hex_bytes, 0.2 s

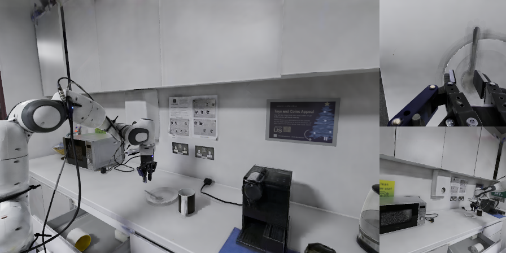R -246 428 998, -6 100 3, 57 1 82, 32. Camera 551, 0 13 99, 100 2 0

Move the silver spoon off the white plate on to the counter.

7EA84E81B7ED7D57F2A4D
